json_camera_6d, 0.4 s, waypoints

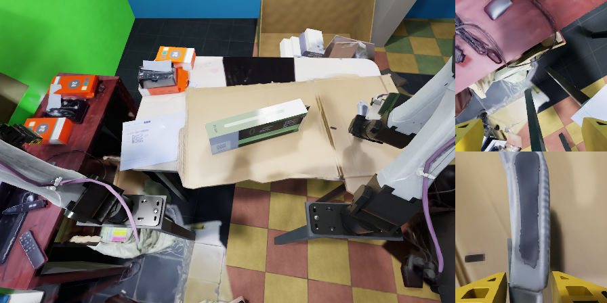R 463 -84 747, 26 -17 95, 92 35 -19, 27. L -570 0 606, -9 24 97, 59 -77 24, 65. Camera 742, -3 -43 -90
{"right": {"position": [0.463, -0.084, 0.747], "rotation": [0.298, -0.922, -0.247, 0.918, 0.348, -0.191], "gripper": 0.027}, "left": {"position": [-0.570, 0.000, 0.606], "rotation": [-0.799, -0.596, 0.074, 0.594, -0.767, 0.242], "gripper": 0.065}}

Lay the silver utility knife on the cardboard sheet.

{"right": {"position": [0.504, -0.073, 0.791], "rotation": [0.332, -0.890, -0.311, 0.886, 0.408, -0.222], "gripper": 0.009}, "left": {"position": [-0.631, 0.129, 0.605], "rotation": [-0.659, -0.748, -0.078, 0.705, -0.651, 0.281], "gripper": 0.066}}
